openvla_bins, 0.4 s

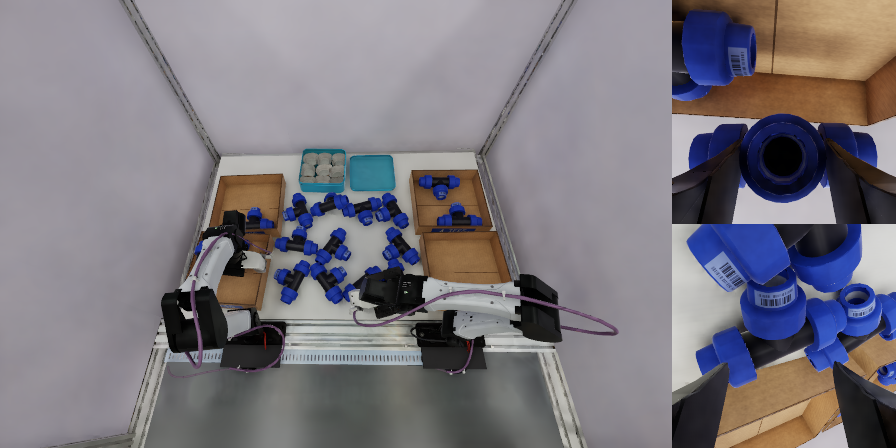R 178 189 912, -6 5 100, -25 -97 4, 75. L -386 127 955, -40 42 82, 2 89 -45, 55. Camera 981, -5 -49 -87

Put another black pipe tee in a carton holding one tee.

126 137 131 128 127 122 225 122 134 128 121 131 136 42
